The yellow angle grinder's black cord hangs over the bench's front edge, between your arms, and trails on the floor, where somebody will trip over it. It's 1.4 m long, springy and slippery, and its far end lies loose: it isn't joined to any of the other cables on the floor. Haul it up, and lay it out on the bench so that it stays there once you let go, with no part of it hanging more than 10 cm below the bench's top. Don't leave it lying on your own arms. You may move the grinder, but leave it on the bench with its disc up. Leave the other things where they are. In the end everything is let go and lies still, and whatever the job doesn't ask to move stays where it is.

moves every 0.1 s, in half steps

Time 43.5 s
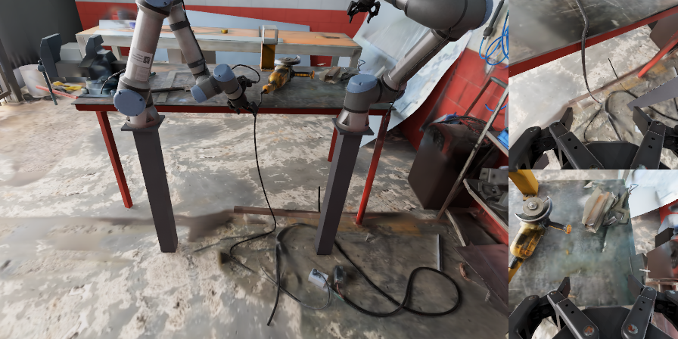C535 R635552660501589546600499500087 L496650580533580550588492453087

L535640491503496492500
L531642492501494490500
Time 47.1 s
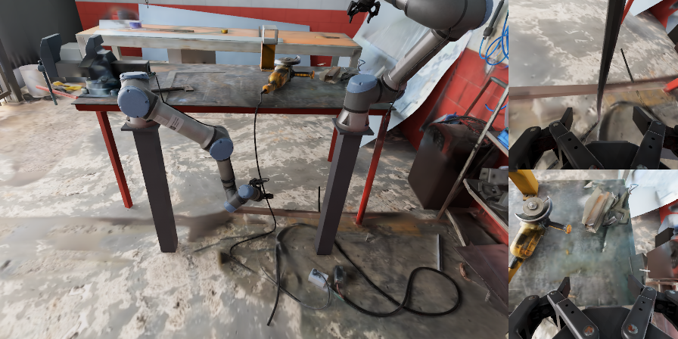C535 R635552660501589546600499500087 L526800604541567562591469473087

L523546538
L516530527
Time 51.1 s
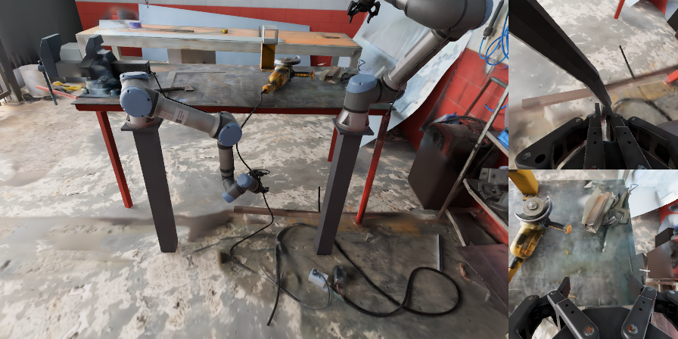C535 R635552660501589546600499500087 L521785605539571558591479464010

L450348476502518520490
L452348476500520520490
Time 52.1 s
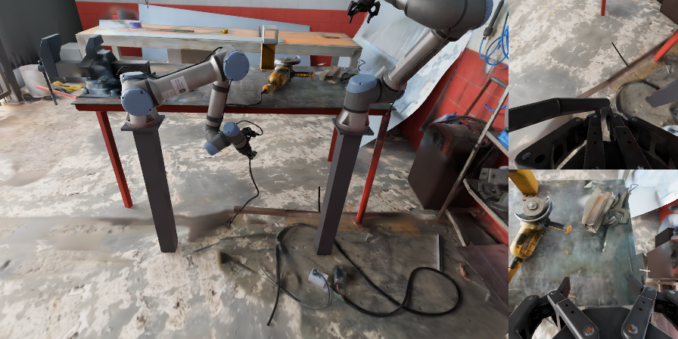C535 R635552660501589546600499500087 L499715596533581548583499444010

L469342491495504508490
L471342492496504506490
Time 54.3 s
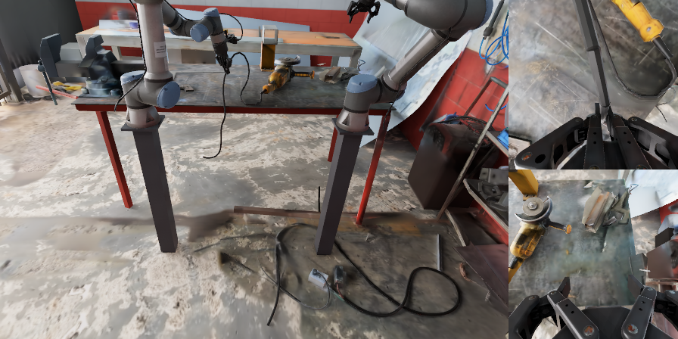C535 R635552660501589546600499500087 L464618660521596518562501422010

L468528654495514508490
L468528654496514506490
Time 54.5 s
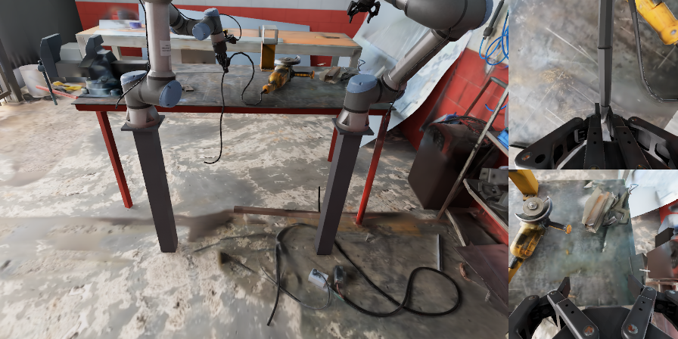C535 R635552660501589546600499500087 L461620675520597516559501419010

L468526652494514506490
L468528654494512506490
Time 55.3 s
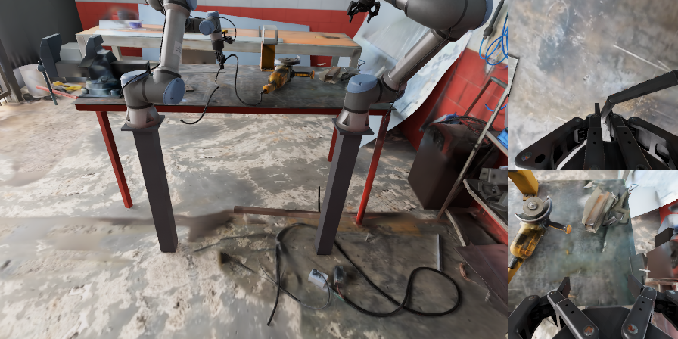C535 R635552660501589546600499500087 L449631731513599506542500409010

L466538648498516506490
L468536644498514506490
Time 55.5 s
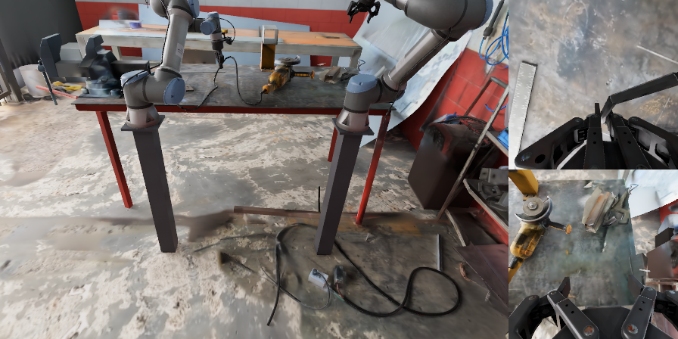C535 R635552660501589546600499500087 L446634745512599505538500407010

L472534630498514506490
L472532620498514506490
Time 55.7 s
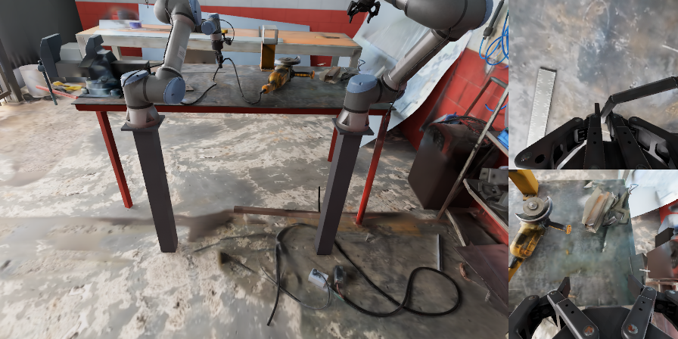C535 R635552660501589546600499500087 L444637757510599504533500406010

L476536596498510504490
L479538585498508504490
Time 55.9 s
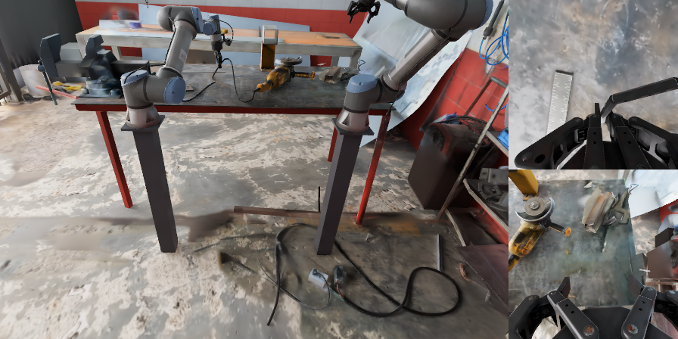C535 R635552660501589546600499500087 L442640766509600503530500405010

L486546551
L490550529
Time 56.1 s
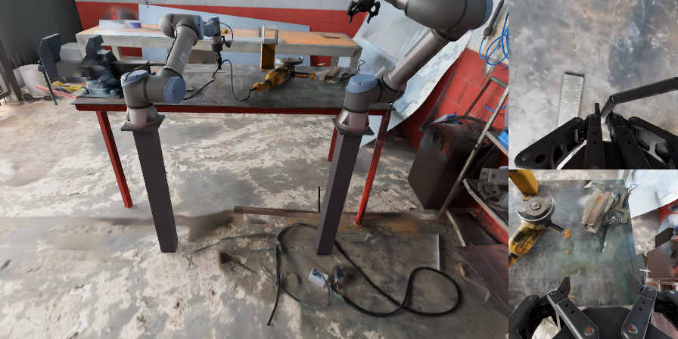C535 R635552660501589546600499500087 L441643770509600502529499404010

L495544508
L498536504
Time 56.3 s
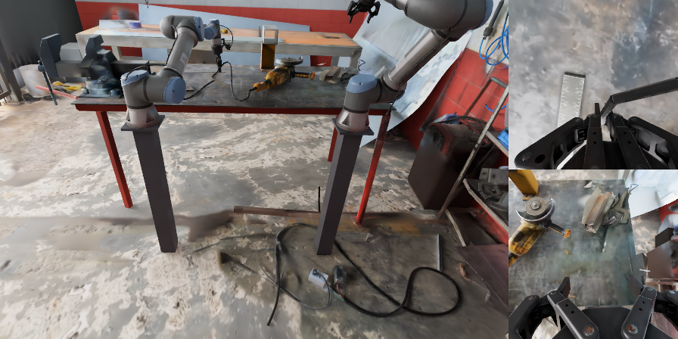C535 R635552660501589546600499500087 L441647771509600502529500404010

L496520500
L496514498
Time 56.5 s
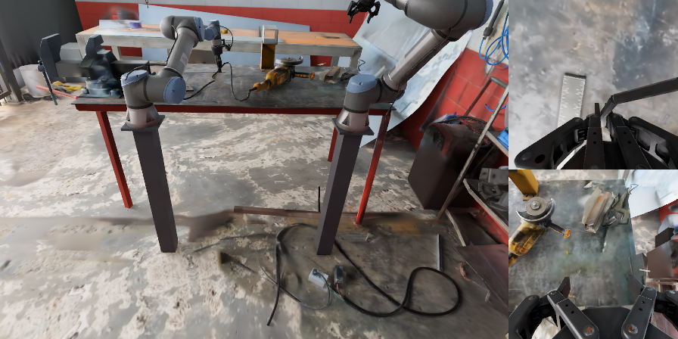C535 R635552660501589546600499500087 L441648771509600502529500404010

L496510498
L496508500
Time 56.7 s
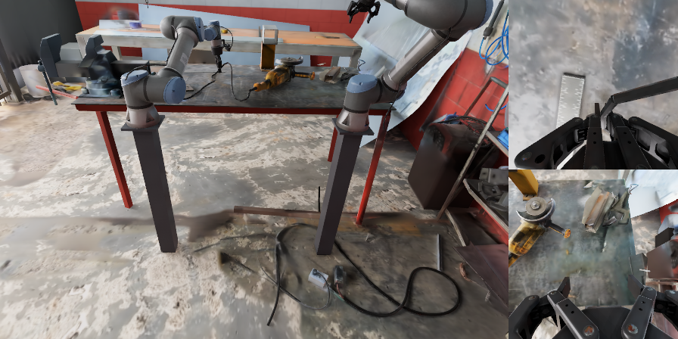C535 R635552660501589546600499500087 L441648771509600502529500404010

L496506500
L496504498
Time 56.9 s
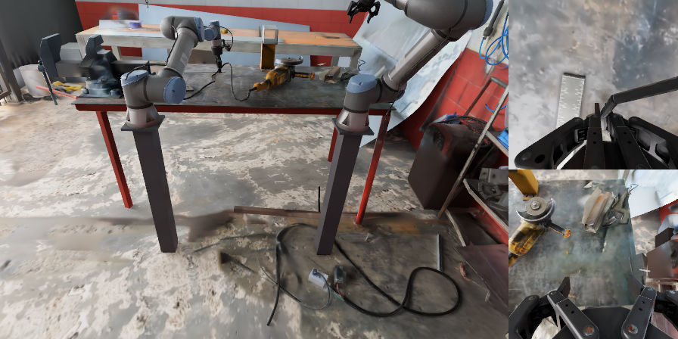C535 R635552660501589546600499500087 L441649771509600502529500404010

L496504498
L498504500
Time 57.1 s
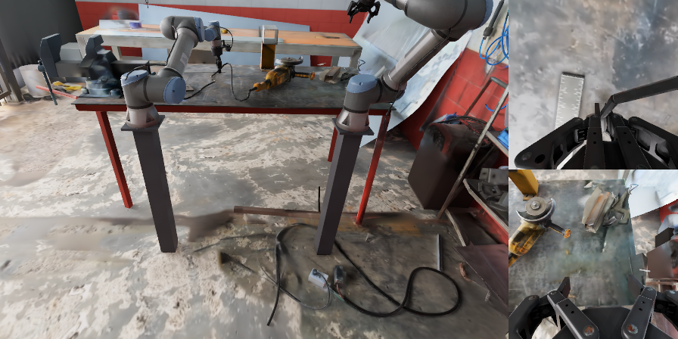C535 R635552660501589546600499500087 L441649771508600502529499404010

hold
hold
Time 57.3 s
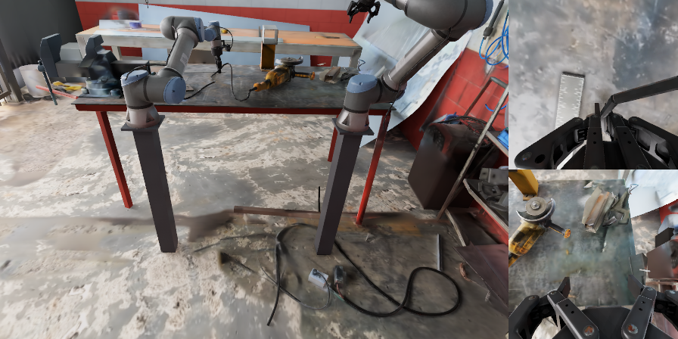C535 R635552660501589546600499500087 L441649771508600502529499404010

L498498500502502500540
L498496500502502500540
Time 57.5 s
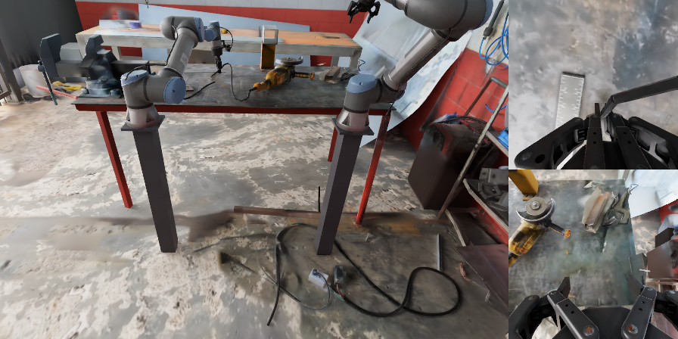C535 R635552660501589546600499500087 L441649771508600502528499404015

L498488500500500500540
L502478502500500500540
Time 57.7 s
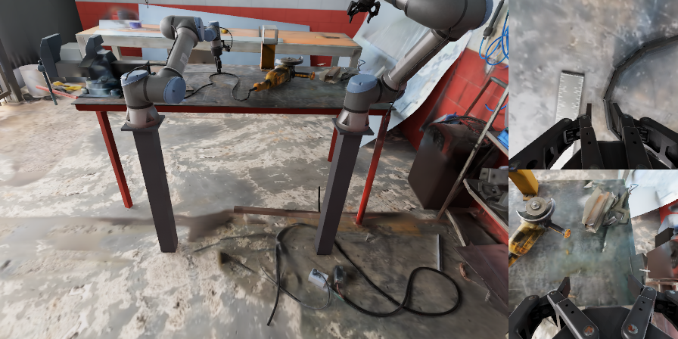C535 R635552660501589546600499500087 L440649771508600502528499404040

L504458502500500500540
L502448500500500500540
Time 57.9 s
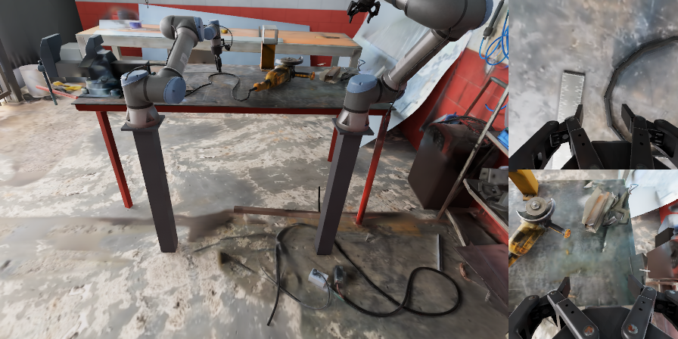C535 R635552660501589546600499500087 L440646771508600501528499404066

L504420500502500500528
L504408498502500500515
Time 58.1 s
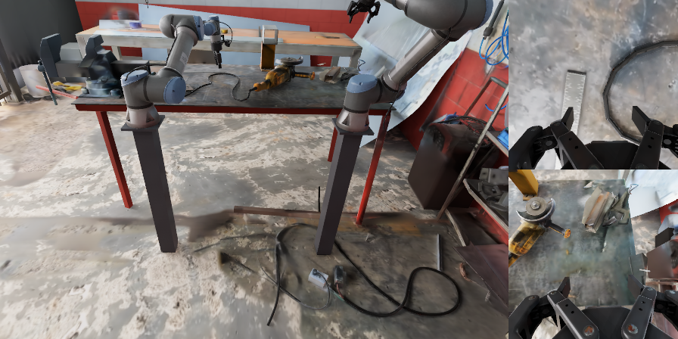C535 R635552660501589546600499500087 L440639771508600502529499404086

L513390485
L522380472
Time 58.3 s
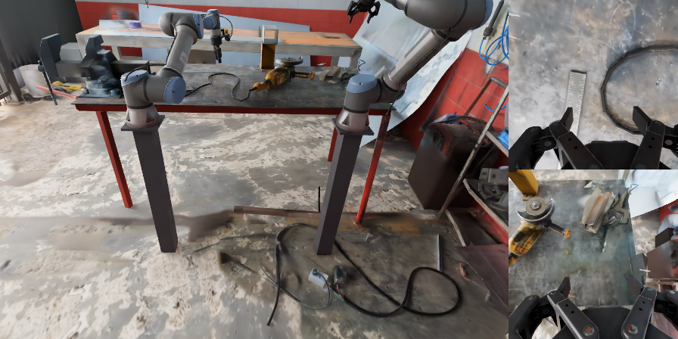C535 R635552660501589546600499500087 L441630770508600502529499404087

L536382449
L543392433
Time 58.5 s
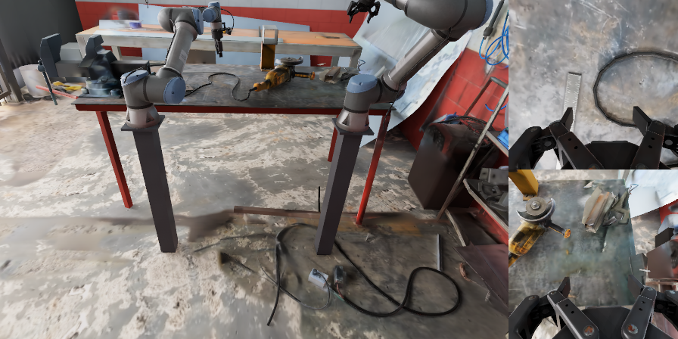C535 R635552660501589546600499500087 L444619765508600502529500404087

L546414431
L539430441
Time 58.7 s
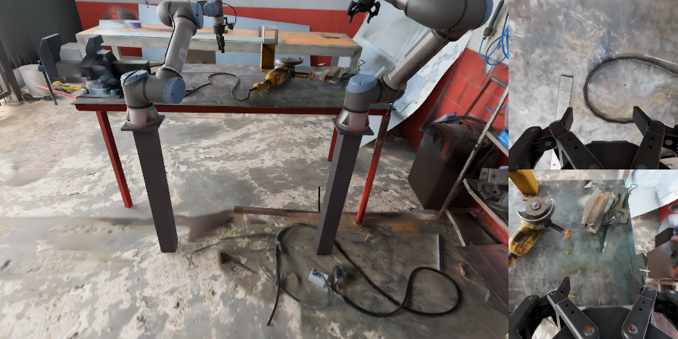C535 R635552660501589546600499500087 L448612759508600502529500404087

L527454460
L520466470
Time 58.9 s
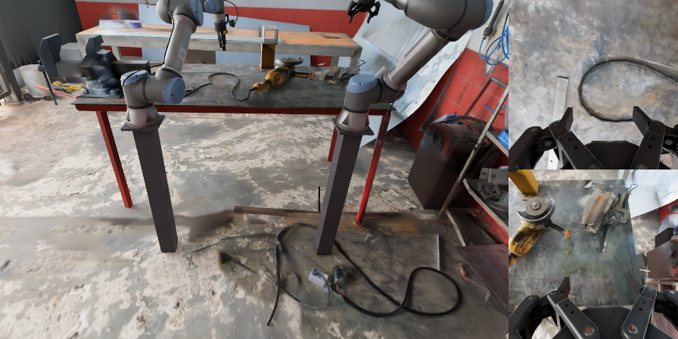C535 R635552660501589546600499500087 L450608755508600502529500404087

L511484485
L507490493
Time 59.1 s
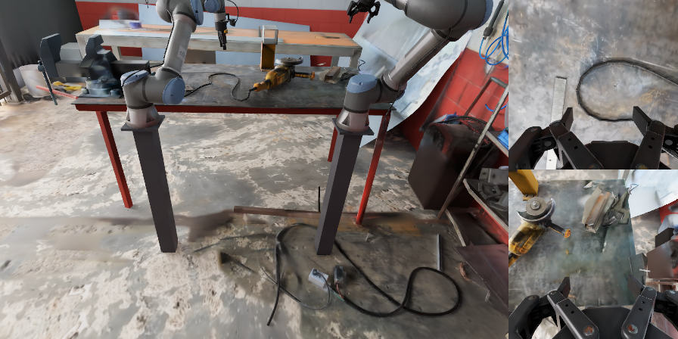C535 R635552660501589546600499500087 L451607754508600502529500404087

L504496498
L504494498
L504494498
L504494498
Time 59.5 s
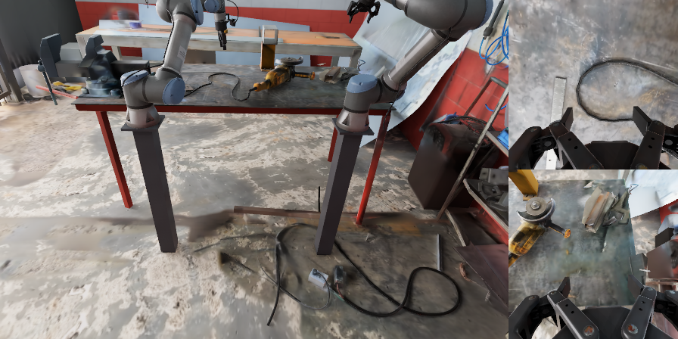C535 R635552660501589546600499500087 L451607754508600502529500404087

L502496500
hold
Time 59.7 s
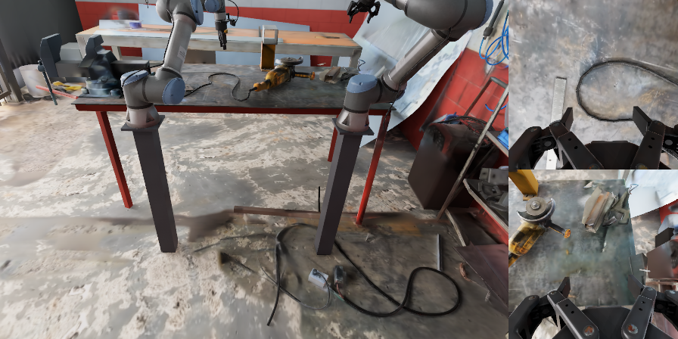C535 R635552660501589546600499500087 L451607754508600502529500404087

hold
hold
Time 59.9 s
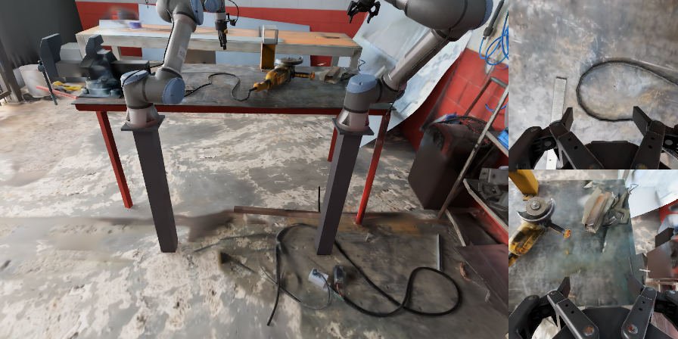C535 R635552660501589546600499500087 L451607754508600502529500404087

hold
hold
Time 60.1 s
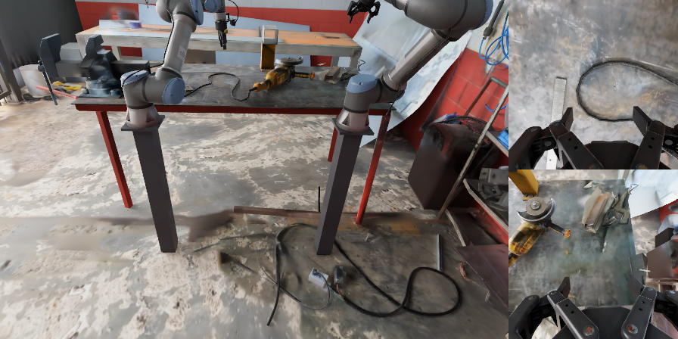C535 R635552660501589546600499500087 L451607754508600502529500404087

hold
hold
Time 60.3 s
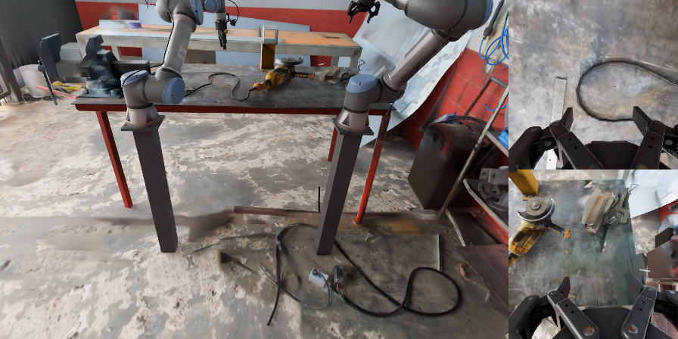C535 R635552660501589546600499500087 L451607754508600502529500404087

hold
hold
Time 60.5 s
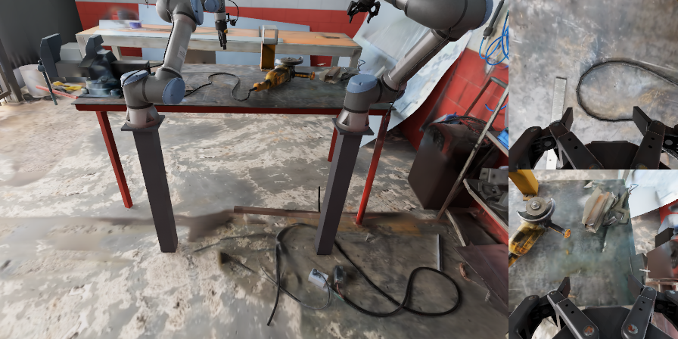C535 R635552660501589546600499500087 L451607754508600502529500404087

hold
hold
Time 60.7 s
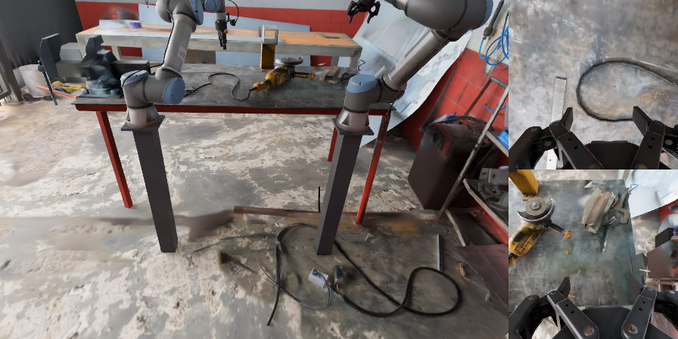C535 R635552660501589546600499500087 L451607754508600502529500404087

done
